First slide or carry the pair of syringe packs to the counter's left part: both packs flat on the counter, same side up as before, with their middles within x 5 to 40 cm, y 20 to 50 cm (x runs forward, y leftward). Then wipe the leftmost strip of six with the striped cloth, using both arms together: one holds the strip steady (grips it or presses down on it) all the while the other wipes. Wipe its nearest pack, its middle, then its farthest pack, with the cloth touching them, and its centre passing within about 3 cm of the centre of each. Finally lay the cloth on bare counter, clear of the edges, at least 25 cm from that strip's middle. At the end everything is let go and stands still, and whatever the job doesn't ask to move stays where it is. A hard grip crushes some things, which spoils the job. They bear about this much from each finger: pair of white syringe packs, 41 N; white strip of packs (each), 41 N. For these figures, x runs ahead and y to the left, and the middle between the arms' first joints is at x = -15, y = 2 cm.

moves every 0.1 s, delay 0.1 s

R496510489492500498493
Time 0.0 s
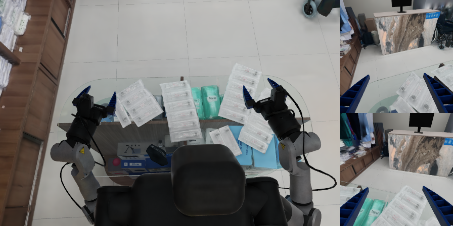C571 R590727360470524592595498532102e621738236 L436731352523524594597500477102e439757240

R492520477485499495493
R495511483490499495500
R495512483490499495492
R493519477485499495492
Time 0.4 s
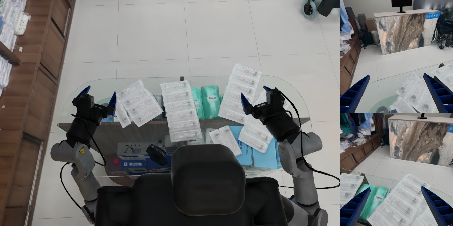C571 R588734352471543586595499533093e625734237 L436731352523524594597500477102e439757240

R495513484490499496495
R495512484490499495492
R492520476484499495493
R493512484490498496500
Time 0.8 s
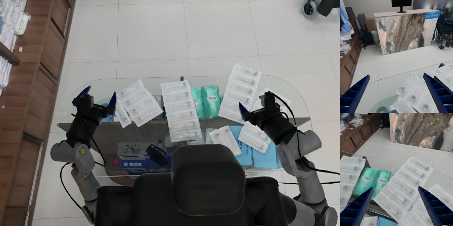C571 R586742343474561575594499534083e630727239 L436731352523524594597500477102e439757240

R494512485490499495491e520467506
R492520476484499494492e525455512
R494515482489498495495
R495514483490499496492
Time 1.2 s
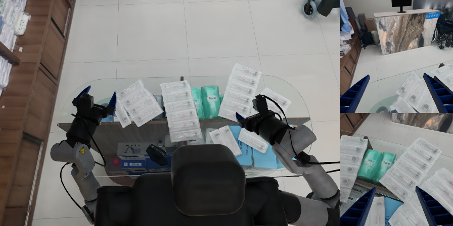C571 R583747336477574564594499535075e637714244 L436731352523524594597500477102e439757240

R492520476485499495492e515458520
R494513484489498496500e514456515
R497514483489498494492
R494521476484500494492
